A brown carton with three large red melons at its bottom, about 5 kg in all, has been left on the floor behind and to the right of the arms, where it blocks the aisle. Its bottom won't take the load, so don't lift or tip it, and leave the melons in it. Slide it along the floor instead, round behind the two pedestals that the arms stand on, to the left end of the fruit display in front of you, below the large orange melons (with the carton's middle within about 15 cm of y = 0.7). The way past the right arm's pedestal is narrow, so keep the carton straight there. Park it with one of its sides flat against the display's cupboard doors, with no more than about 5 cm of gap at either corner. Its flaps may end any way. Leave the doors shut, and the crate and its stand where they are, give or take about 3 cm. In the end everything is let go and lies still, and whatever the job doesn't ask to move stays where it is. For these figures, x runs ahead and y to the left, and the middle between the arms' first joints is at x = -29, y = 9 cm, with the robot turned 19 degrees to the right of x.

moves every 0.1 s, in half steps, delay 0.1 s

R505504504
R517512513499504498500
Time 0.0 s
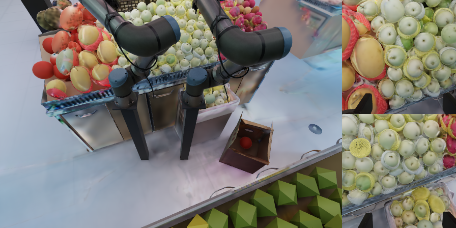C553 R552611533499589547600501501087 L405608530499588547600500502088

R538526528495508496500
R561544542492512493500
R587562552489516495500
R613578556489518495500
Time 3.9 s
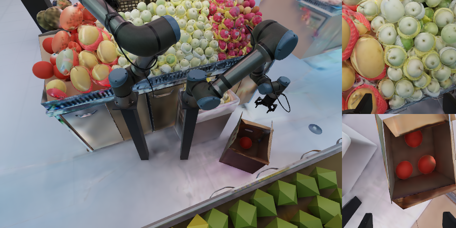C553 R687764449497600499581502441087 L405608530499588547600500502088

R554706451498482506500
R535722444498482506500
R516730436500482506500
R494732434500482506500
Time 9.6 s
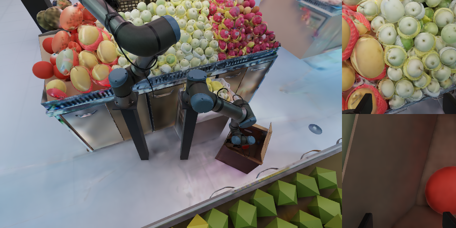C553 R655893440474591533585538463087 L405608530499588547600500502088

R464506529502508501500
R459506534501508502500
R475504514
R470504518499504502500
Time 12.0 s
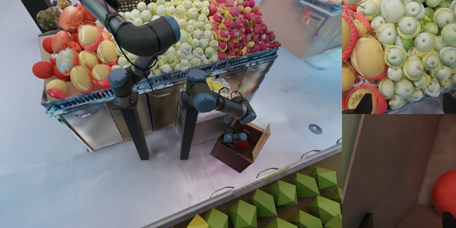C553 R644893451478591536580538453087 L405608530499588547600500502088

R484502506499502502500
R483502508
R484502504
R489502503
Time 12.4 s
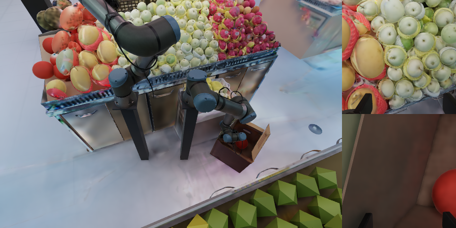C553 R643893451479591536579538452087 L405608530499588547600500502088

R489502501
R489502501
R500500500500500500500
hold
R501500498
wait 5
R507506492496500501500
R523520469483500501500
R547536437466502503500
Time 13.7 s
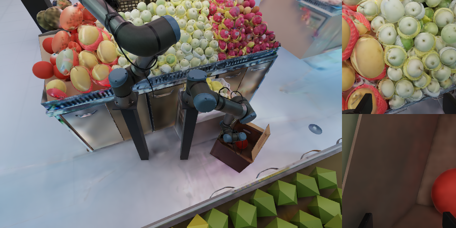C553 R644893450478591535579537452087 L405608530499588547600500502088

R563546406451502505500
R577540385443502504500
R585522373436500504500
R585502373437500503500
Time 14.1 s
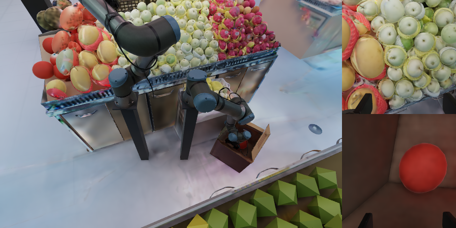C553 R657900433477597506578522442087 L405608530499588547600500502088

R578486383442498500500
R562478408454498499500
R538482440471498500500
R514492475487500501500
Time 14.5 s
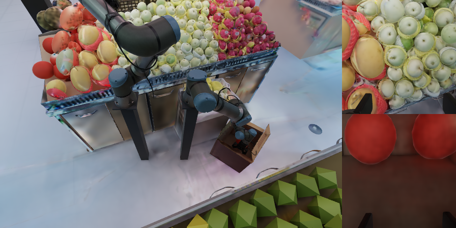C553 R671897414477594474579502438087 L405608530499588547600500502088

R498502493
R494504500
R496502501
R494502500
R494502500
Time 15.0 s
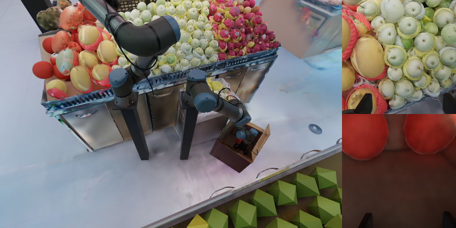C553 R673896412477593470579500438087 L405608530499588547600500502088

hold
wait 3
R496502493
R490502485
R487502482
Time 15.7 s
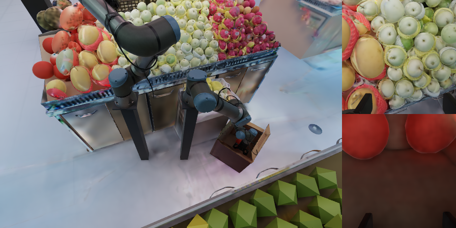C553 R671897412477593470579500438087 L405608530499588547600500502088

R487500482
R490498485
R488496484500504500500
R485498485
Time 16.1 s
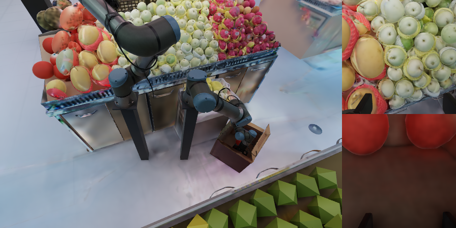C553 R669897409477593471579500438087 L405608530499588547600500502088

R480500482499506502500
R479502479499506502500
R477504479499506502500
R476504481
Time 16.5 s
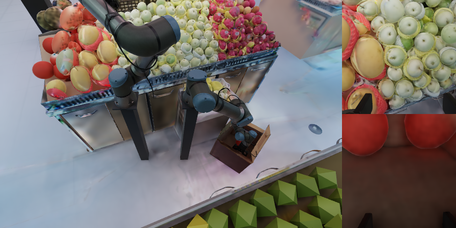C553 R669896408477593472577500437087 L405608530499588547600500502088

R476504483498504501500
R473504480
R474504476
R480504484499504504500
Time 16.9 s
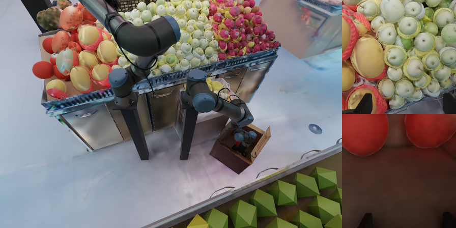C553 R667896406477593472576499435087 L405608530499588547600500502088

R481504486
R479504486
R481504486
R481504486499502502500
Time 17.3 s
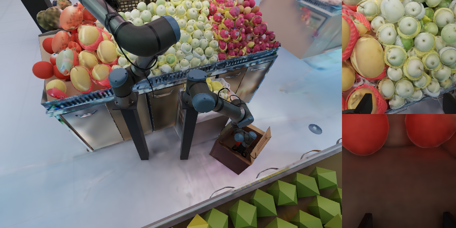C553 R666896405476593472575500434087 L405608530499588547600500502088

R481504486
R482502489499504502500
R482502489
R479504486
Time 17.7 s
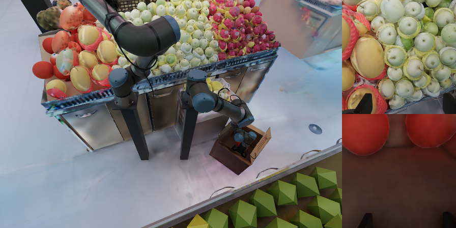C553 R665896404476593473574500433087 L405608530499588547600500502088

R483504487
R482504489
R483504487497502503500
R482502489
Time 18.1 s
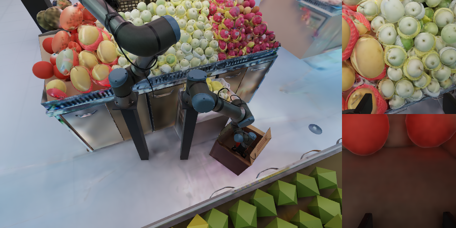C553 R664896404476593473574500433087 L405608530499588547600500502088

R481504488499504502500
R482504489
R484504491
R484504491
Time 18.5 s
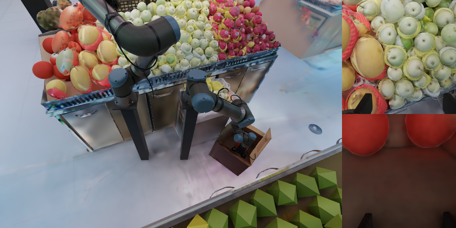C553 R664895403476593474573500432087 L405608530499588547600500502088

R486502492
R488504492
R500500500500500500500
hold
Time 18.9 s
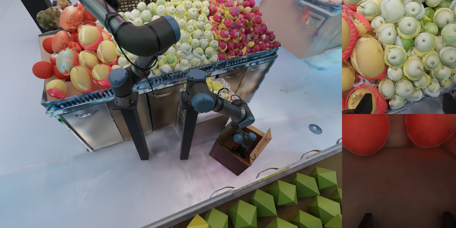C553 R663895403475593474573500431087 L405608530499588547600500502088

hold
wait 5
R495506496499498502500
R492512493497496503500
R486510490
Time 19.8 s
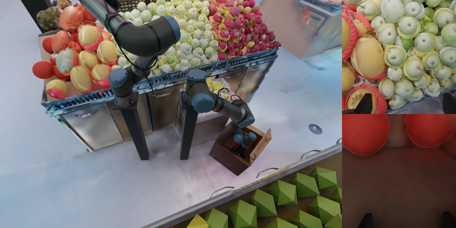C553 R664896403475593473573500432087 L405608530499588547600500502088

R482504489
R477500487499502502500
R475500485499504502500
R468500480499508502500
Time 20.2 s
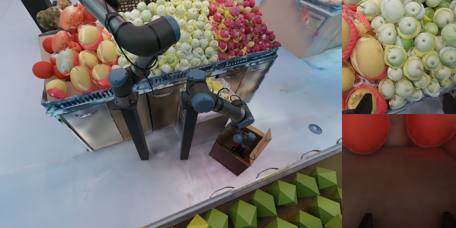C553 R662896402475593472574499433087 L405608530499588547600500502088

R463500477499508502500
R451502467499510502500
R438506461499512502500
R432504453499514502500
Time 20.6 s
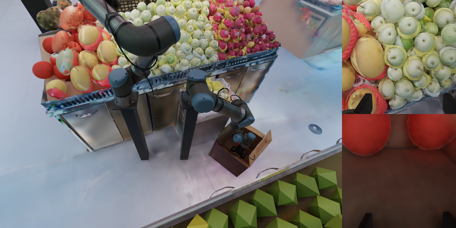C553 R661896401475593473573500431087 L405608530499588547600500502088

R500500500500500500500
R500500500
R539502530500492500500
R504504509
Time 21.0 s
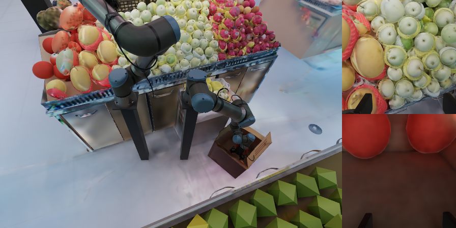C553 R660896401475593473572499431087 L405608530499588547600500502088

R503502503
R496502499
hold
hold
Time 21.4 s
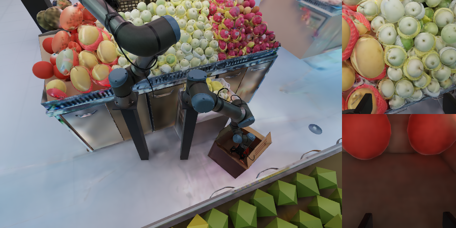C553 R661896402475593473573500431087 L405608530499588547600500502088

R494502498
R496500499
hold
hold
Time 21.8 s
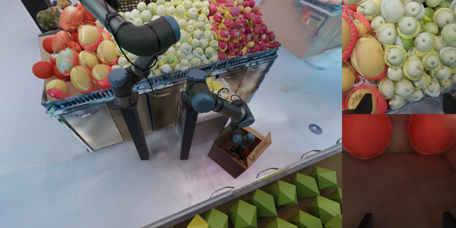C553 R661896402475593473573500431087 L405608530499588547600500502088

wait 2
R494502498500504500500
R485506496499506502500
R480504490499506502500
R479504488
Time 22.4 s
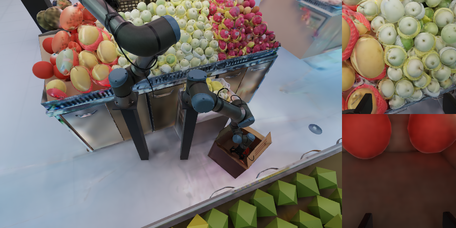C553 R660897401474593473571500430087 L405608530499588547600500502088

R483500487
R491496489
R491496489
R491496489
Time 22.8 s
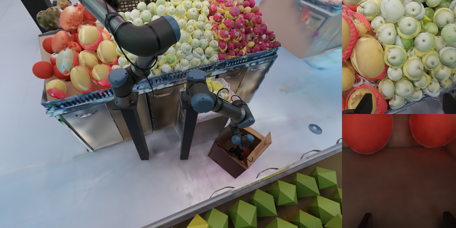C553 R657897400473593473571500429087 L405608530499588547600500502088

R489498488500502500500
R486498490500504500500
R477500485500506500500
R468502480499506502500
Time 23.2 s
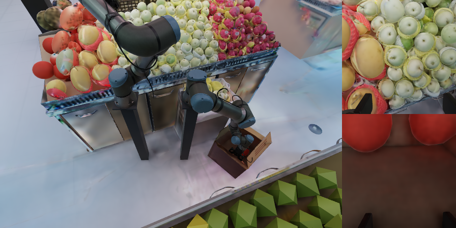C553 R655896398473593474570500429087 L405608530499588547600500502088

R461502476499508502500
R445504467499510502500
R500500500500500500500
R500500500
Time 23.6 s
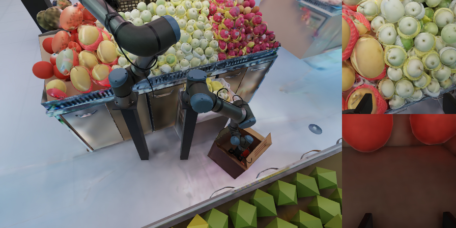C553 R654896397474593475569500427087 L405608530499588547600500502088

R505502506
R513502506
R503502505
R494502500
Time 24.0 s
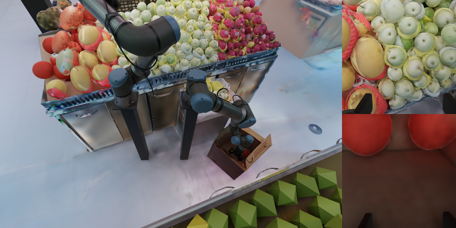C553 R655896398474593474569500428087 L405608530499588547600500502088

R496502501
R496502501
hold
hold
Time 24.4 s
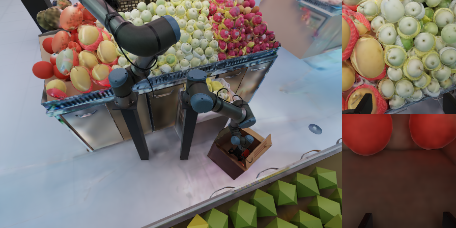C553 R655896398474593474569500428087 L405608530499588547600500502088

hold
R494498498499502502500
R488498497499504504500
R487496494
R494492492
R495492490
R493494490501502498500
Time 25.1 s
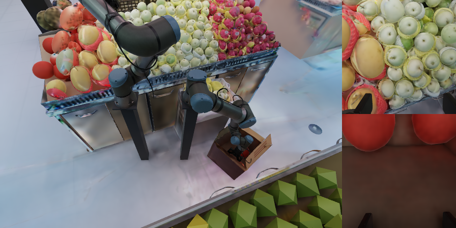C553 R652896397471592474568501427087 L405608530499588547600500502088

R489496488501504498500
R485496485
R480498484499506502500
R476498483
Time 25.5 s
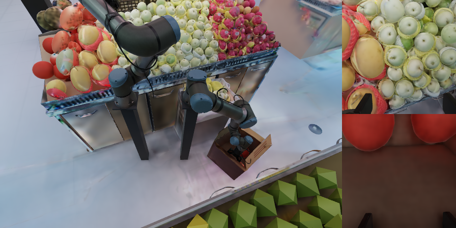C553 R651895396472593476567500426087 L405608530499588547600500502088

R473498484499506502500
R470498483
R471498483499504502500
R467498478499506502500
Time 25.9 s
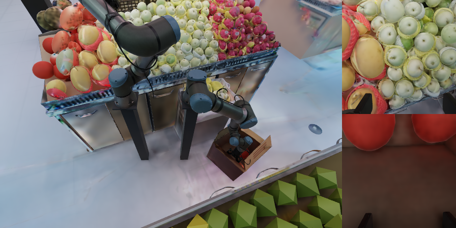C553 R648894394472593476565501424087 L405608530499588547600500502088

R472498482498506501500
R471498483
R470498483498504501500
R464498479500506500500
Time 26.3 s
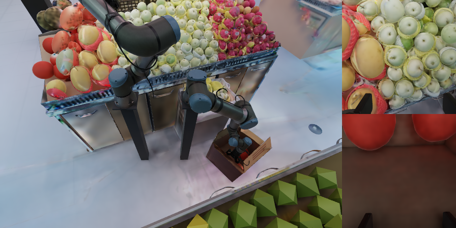C553 R646894393471593477564501423087 L405608530499588547600500502088

R465498477499506502500
R468496474498508501500
R450496463498510501500
R453494461498510499500
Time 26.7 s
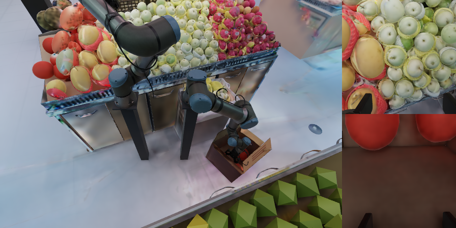C553 R642894392470593477563501422087 L405608530499588547600500502088

R500500500500500500500
R500500500
R522506523
R502504509
